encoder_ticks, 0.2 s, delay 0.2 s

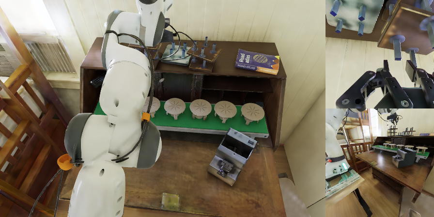R joints -26 39 19 -57 -4 138 -10, 876 -200 431, 69 -3 -72, 5 100 0, 37. Camera -18 -202 947, 64 -1 -77, -6 -100 -4
1751,2490,2267,1404,2001,3614,1929,37

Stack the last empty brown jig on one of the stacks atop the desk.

1672,2316,2305,1204,2056,3619,1898,87
